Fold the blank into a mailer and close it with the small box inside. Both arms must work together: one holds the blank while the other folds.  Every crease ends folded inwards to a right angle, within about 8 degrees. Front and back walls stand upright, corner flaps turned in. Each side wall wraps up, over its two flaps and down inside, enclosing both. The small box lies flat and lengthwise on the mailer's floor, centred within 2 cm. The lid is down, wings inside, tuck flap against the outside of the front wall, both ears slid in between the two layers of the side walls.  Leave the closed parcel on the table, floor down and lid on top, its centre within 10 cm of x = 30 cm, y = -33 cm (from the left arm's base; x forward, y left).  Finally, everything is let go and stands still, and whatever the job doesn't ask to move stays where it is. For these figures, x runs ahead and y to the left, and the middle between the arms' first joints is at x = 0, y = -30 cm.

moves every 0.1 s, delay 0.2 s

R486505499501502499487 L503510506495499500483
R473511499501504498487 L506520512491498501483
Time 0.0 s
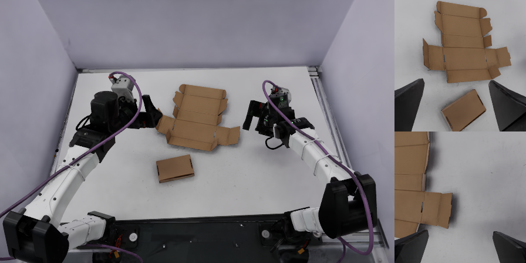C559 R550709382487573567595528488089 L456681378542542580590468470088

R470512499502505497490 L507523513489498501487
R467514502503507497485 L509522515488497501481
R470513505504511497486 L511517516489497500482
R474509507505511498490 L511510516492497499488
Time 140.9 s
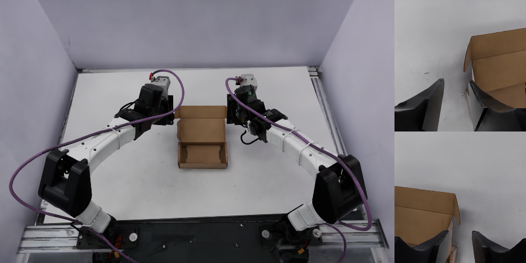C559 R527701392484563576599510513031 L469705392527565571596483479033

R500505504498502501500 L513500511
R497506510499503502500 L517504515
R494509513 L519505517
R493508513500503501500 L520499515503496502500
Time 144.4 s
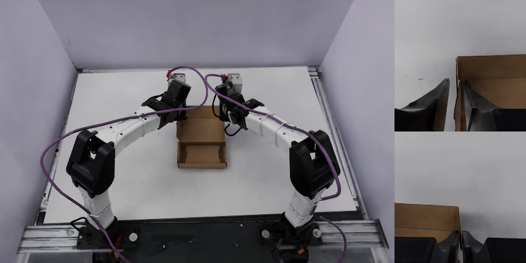C559 R523711399496570571600503503002 L478710399506569572600497495023

hold
hold
hold
hold
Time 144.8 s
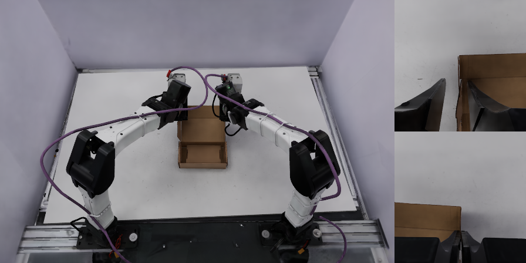C559 R523711399496570571600503503000 L478710399506570572600497494029

R500500500500500500514
R500500500500500500514
R500500500500500500513
hold
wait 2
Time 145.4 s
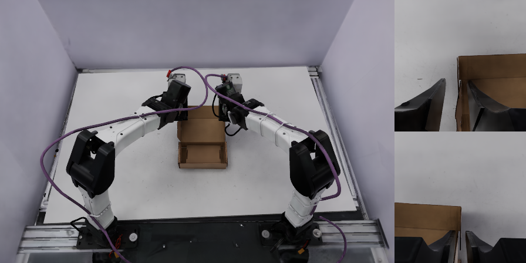C559 R522711399496570571600503503014 L478710399506570572600497494029

hold
R501499500500500500515
R501500500500500500515
R501500500500500500510
R500500500
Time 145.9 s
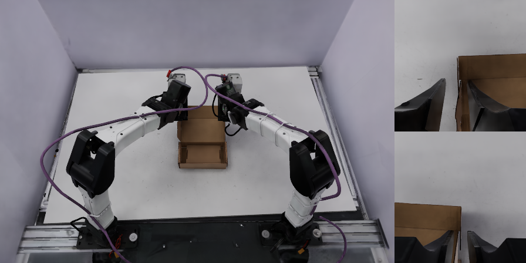C559 R522711399496570571600503503023 L478710399506570572600497494029

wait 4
R501491499 L500491499
R501483498 L499483498
R501475497 L499475497
R501468497 L499468497
R502466495 L499464497
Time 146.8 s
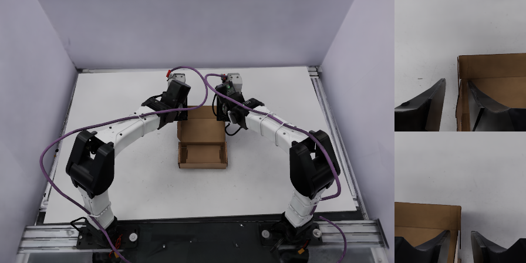C559 R522710399496570571600503503028 L478709398506570571600497494029

R503467493 L498466496
R504478493 L498477495
R503488493 L498488496
R503497494 L498495496498500502500
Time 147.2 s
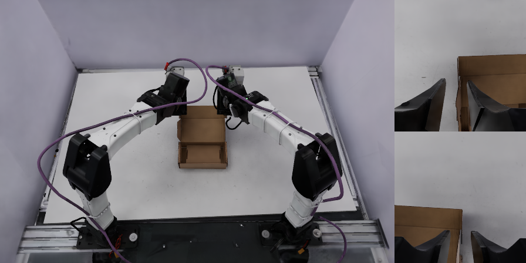C559 R522700399495569572600504503028 L478700398507568573600496494029

R502499495 L499498497
R501497497 L500496498
R501497498 L501496499
R500496498 L501496500
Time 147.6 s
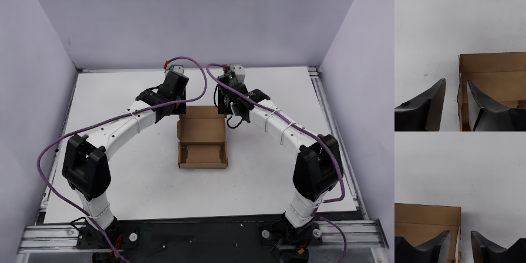C559 R523699398496570571600503503028 L477699397507569572600497494029

R500496499 L501497500
R499496500
R499497500
R499498500 L501502500
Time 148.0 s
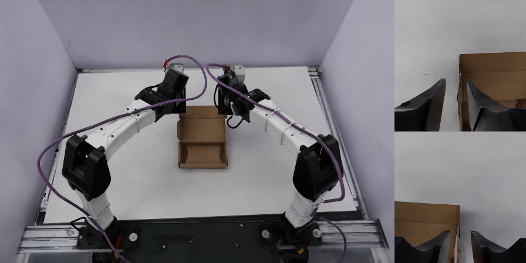C559 R523699397496571571600503503028 L477697397507569572600497494029

hold
hold
hold
hold
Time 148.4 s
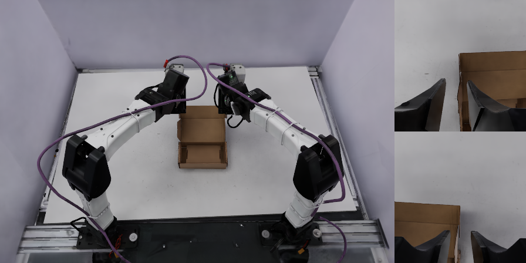C559 R523699397496570571600503503028 L477697397506569572600497494029

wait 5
L501510502499500500500
L501518504498500499500
L502527505498501499500
L502535505497502498500
L501540504495502498500
L502540504495503497500
L502529504496502497500
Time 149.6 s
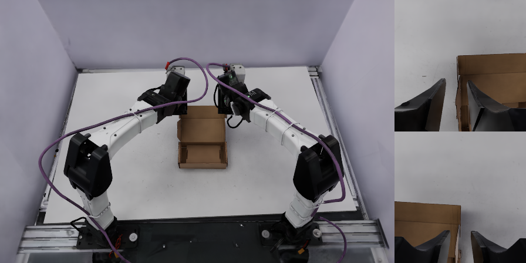C559 R523698397496570571600503503028 L478702398507569572600497494029

L500521502497502498500
L500513501498502498480
L499511500498502498480
L498512499497501499487
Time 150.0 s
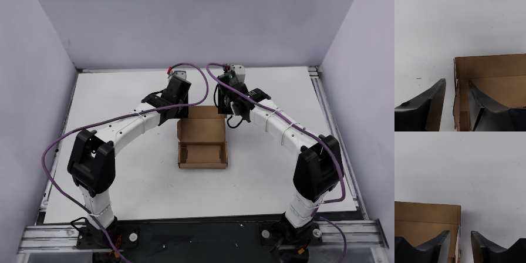C559 R523698397496570571600503503028 L479708399508571570600496493026

L497512498497501499500
L497511498497501500500
L498509498
L500504499
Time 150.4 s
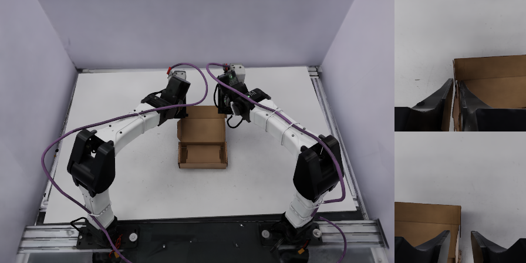C559 R523698398495570571600503503028 L479709399509571570600494493008

hold
L501500500500501500492
L500500500500500500492
hold
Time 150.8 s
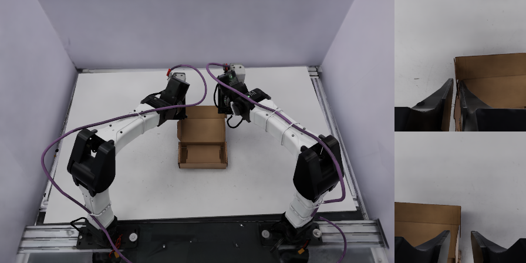C559 R523698398496570571600503503028 L479710399510572568599494492005

hold
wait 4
L500500500500500500514
L500500500500500500514
L500500500500500500513
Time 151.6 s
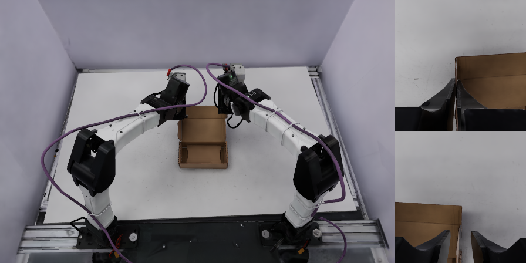C559 R523698397496570571600503503028 L479710399510572568599494492001

hold
hold
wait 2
L500500500500500500514
L500500500500500500514
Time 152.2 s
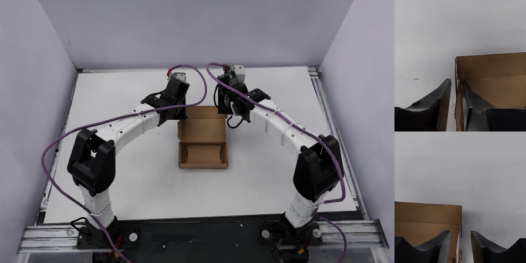C559 R523699397496570571600503503028 L479710399510572568599494492014

L499500500500500500510
hold
hold
hold
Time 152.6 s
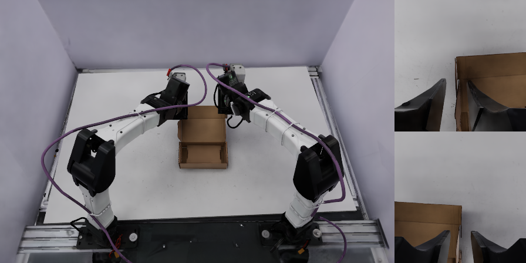C559 R523699397496570571600503503028 L479711399510572568599494492028

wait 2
L500488499
L499476498
L498465497
L498454498
L498461498
L497473496
L496484493
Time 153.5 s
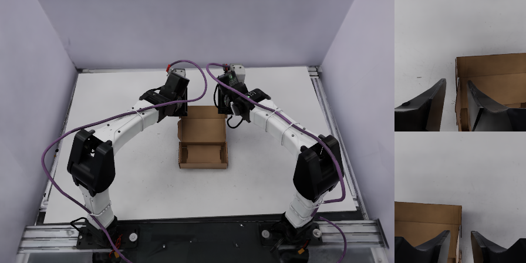C559 R523699397496570571600503503028 L479705399510572568599494492028

L497485494
L499483497
L501483500503500498500
L501487501503500498500
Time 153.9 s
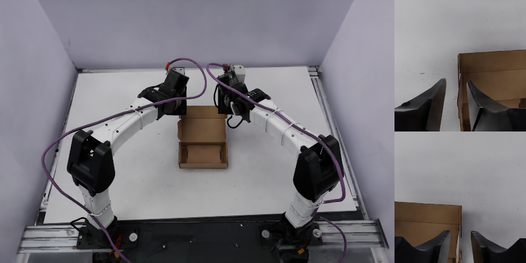C559 R523699397496570571600503503028 L478703398509574566600495492028

L501494501
hold
L501504501
L501504501
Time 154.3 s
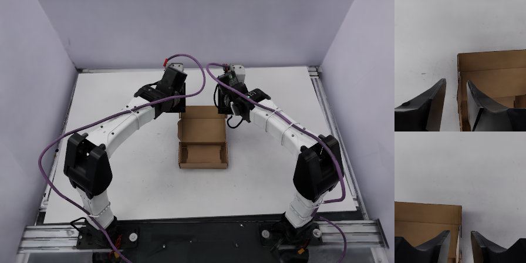C559 R523699397496570571600503503028 L478698398510572569599494492028

L501503501
L501503501
L501503501
L501503501
L501503501
L501503501
L501503501
L501503501
L501503501
L501503501
L500503501
L500504500
L500503500
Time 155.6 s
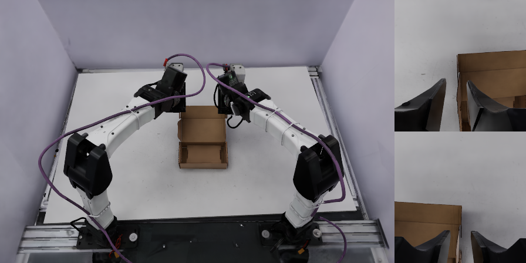C559 R523699397496570571600503503028 L478698398511572569599493492028

L500503500
L500503500
hold
hold
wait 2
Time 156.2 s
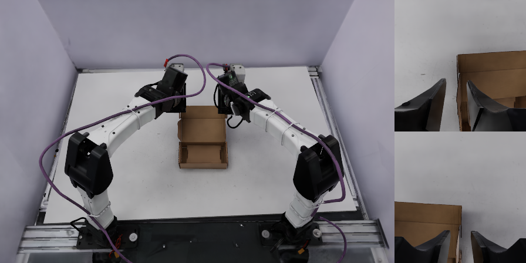C559 R523699397496570571600503503028 L478699398510572568599494492028

R499505493493501499500 L499504492494499502500
R498510485486501498500 L498509484487498503500
R497515478479502498500 L497513476481498505500
R495517476475502498500 L496515470477497505500
R496521471472502498500 L495517464474497505500
